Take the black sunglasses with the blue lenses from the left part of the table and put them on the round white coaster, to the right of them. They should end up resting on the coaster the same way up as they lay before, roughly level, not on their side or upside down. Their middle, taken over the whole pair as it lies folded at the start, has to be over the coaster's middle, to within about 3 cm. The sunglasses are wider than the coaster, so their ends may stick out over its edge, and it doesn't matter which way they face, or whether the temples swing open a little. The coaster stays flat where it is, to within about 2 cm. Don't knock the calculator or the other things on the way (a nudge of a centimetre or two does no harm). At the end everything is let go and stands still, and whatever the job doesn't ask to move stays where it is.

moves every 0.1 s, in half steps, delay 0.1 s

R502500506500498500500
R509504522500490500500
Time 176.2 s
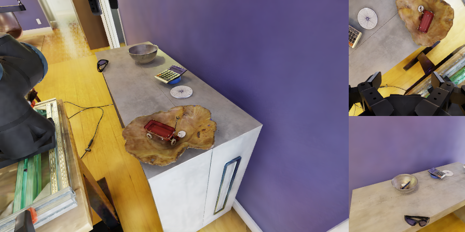C540 R456517379498600499482499402085

R520508547500478500500
R529514577500466500500
R530522607500458500500
R527532639500448500500
R515544667500440500500
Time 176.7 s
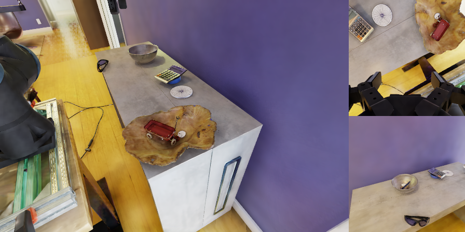C540 R462520397499600499508499400085

R500556694500434500500
R473572715500430500500
R443588734500426500500
R406602740500424500500
R372616739500424500500
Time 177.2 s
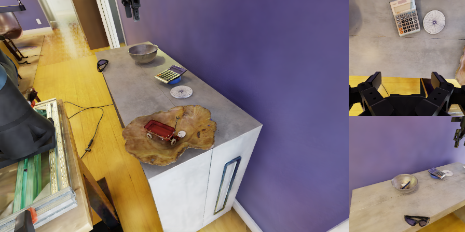C540 R454537447499600499559500419085

R339626726500426500500
R310634709500426500500
R291636680500430500500
R284636648500434500500
R287630616500442500500
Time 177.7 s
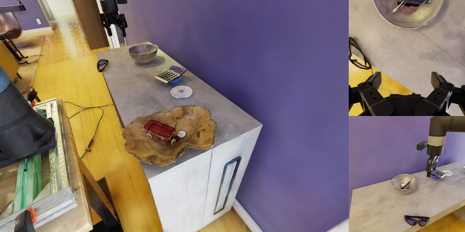C540 R418563489500600500591500459085

R303616584500450500500
R332598557500460500500
R371576535500470500500
R419550517498480502500
R464524505498490502500
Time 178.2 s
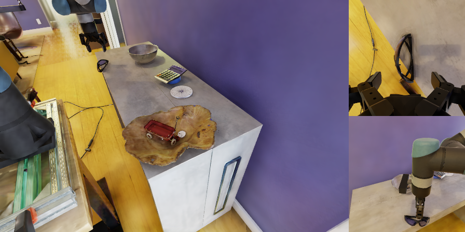C540 R378586506500600500600500493085

R490508500
R496504498
R496504498
R498506496
R498506496
R498504498
hold
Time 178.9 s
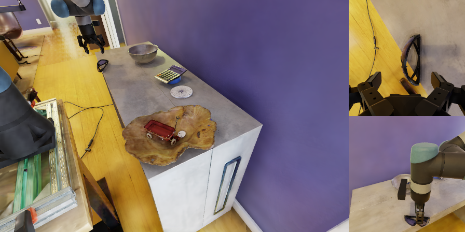C540 R377587506500600500600500495085

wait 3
R502512502
R506524506
R508532508500498500500
R510530510
R510530510500496500500
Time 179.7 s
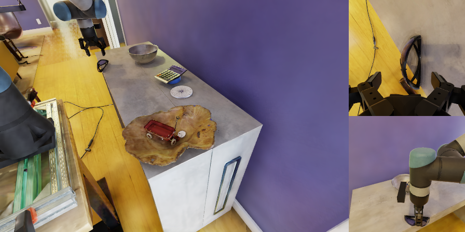C540 R377592506500600499600500496085

R510528512
R508520510
R508518508
R508522508
R510530508502498498500
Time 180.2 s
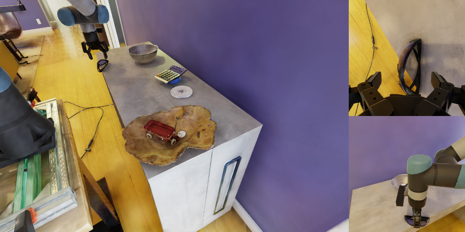C540 R378598508500600499600500497085

R510532510
R510530510
R508530508
R508524506
R506520502
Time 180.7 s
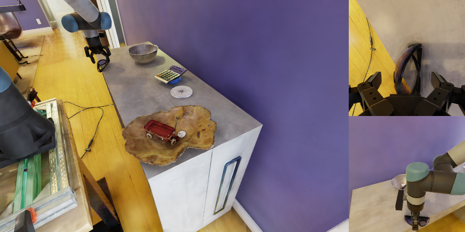C540 R379605509500600500600500498085

R506510502
R506504502
R504502502500500500460
R504502502500500500460
R502502502500500500460
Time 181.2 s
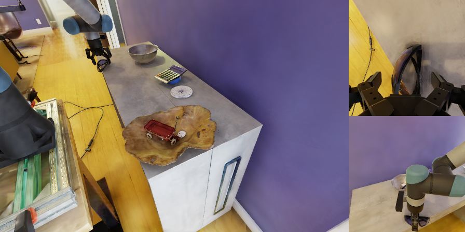C540 R379606510500600500600500498069

R502500500500500500460
R502500500500500500460
R502500500500500500460
R500488500500500500460
R500476500500500500460
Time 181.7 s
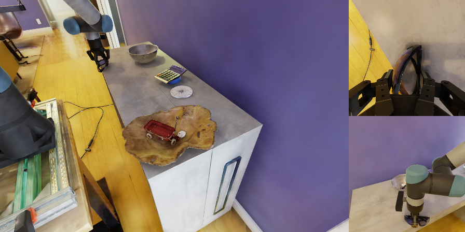C540 R380606510500600500600500498044

R500464500
R500460502
R500458502
R500458502
R500456504
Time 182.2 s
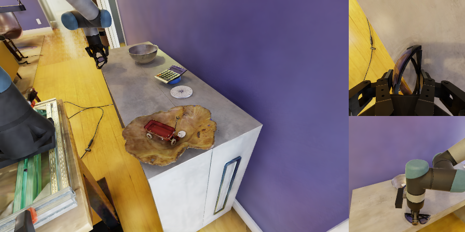C540 R380600509500600499600500498044

R502456504
R502466504
R500466502
R500462504
R500454504
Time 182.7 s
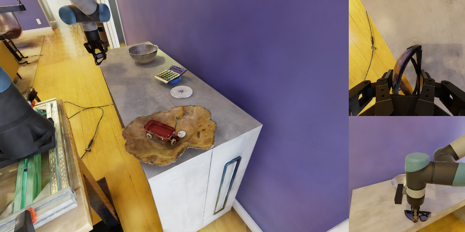C540 R380594509500600499600500498044

R500454504
R500456502
R500456502
R500456502
R500454504
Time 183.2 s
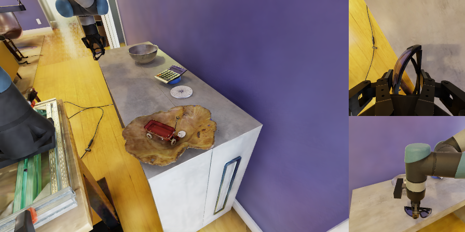C540 R380586509500600499600500498044

R500464504
R500476502
R500488502
R500488502
R500490502
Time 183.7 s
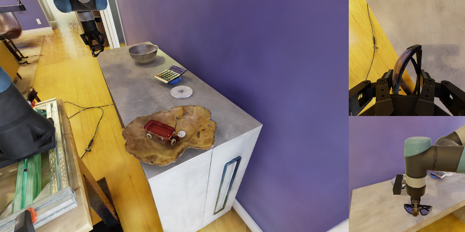C540 R380583510500600499600500498044

R498492500
R498494500
R500496500
hold
hold
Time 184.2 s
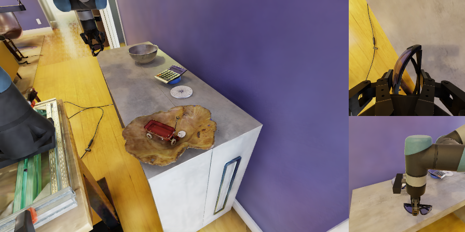C540 R380582510500600500600500498044

hold
R516500499
R564502491
R633504477
R702508456
R753510430
R784512397
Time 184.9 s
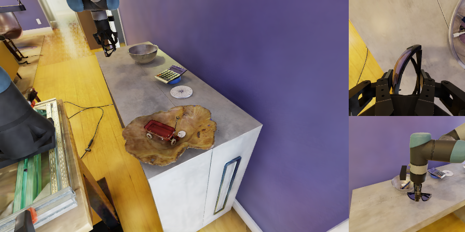C540 R412583503500600500600500498044

R689508423
R690508401
R709510366
R685508379
R669508365
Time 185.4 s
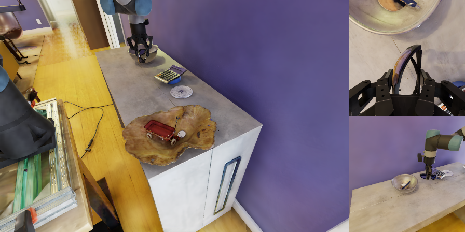C540 R462585477500600500600500498044

R668508341
R650508356
R622508359
R610508352
R626510313
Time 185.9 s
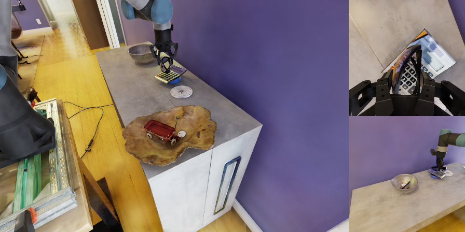C540 R492587445500600500600500498044

R586506355
R550506408
R522502459
R504502488
hold
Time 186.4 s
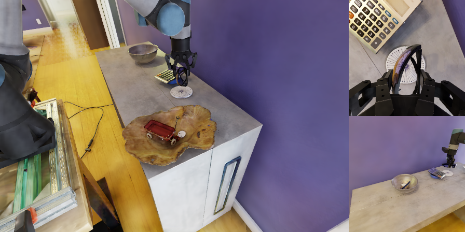C540 R504587425500600500600500498044

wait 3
R500514500
R502524502
R502534504
R500536504
R498532502
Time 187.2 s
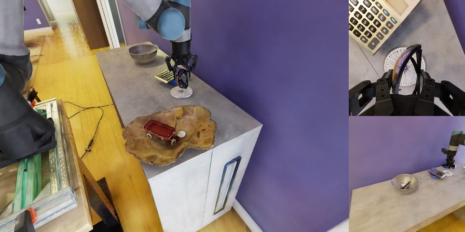C540 R504591426501600500600499498044

R496534502
R496536502
R496542502
R496542502
R496542502
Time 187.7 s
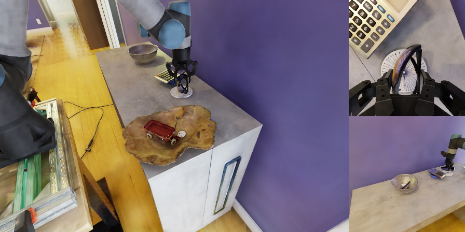C540 R504598426501600500600499498044

R496532500
R496526500
R496524500
R496522500
R496518500
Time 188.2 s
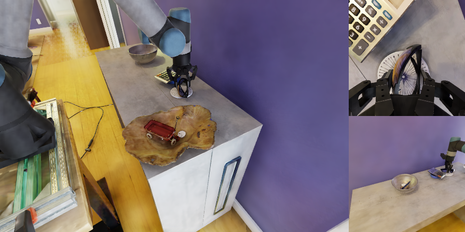C540 R504602426501600500600499498044

R496512500
R496512500
R494510500500500502519
R494508500500500502519
R496494500500500502519
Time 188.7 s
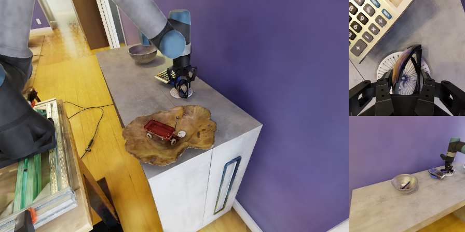C540 R504603426501600500600499498049

R498480500500500502513
R500468500
R502464502
R502462502
R504468502
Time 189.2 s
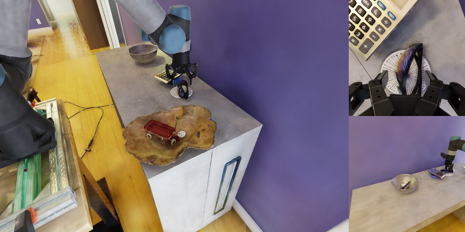C540 R503599426499600500600501498062

R504466502500500498522
R504464502500500498522
R504458502500500498522
R504458502500500498509
R504460502
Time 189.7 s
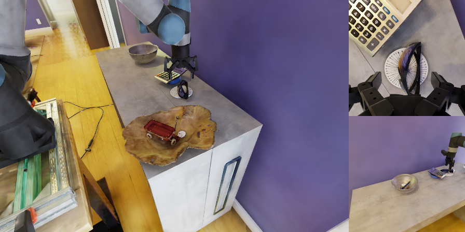C540 R503592425499600500600501498084

R504464502
R504476504
R504486504
R504492504
R504492502
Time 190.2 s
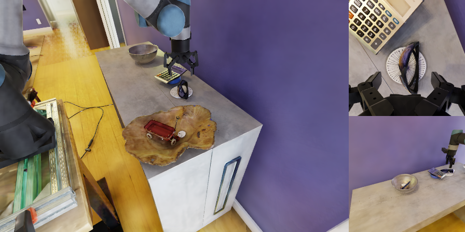C540 R503588426500600499600500498084

R502496502
hold
hold
hold
hold
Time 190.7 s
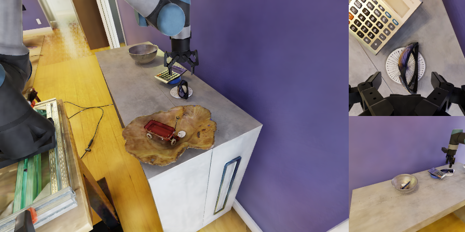C540 R503588426500600500600500498084

hold
hold
hold
hold
hold
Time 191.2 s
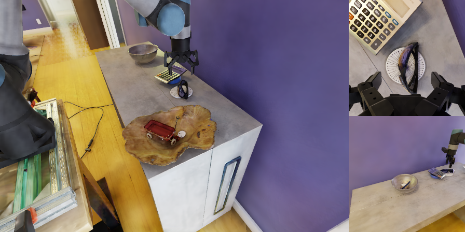C540 R503588426500600500600500498084

hold
hold
hold
hold
hold
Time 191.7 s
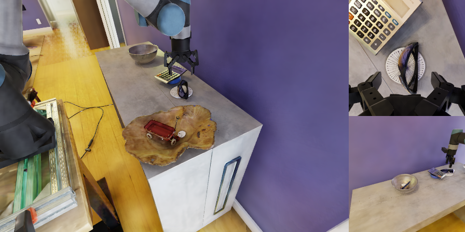C540 R503588426500600500600500498084

done
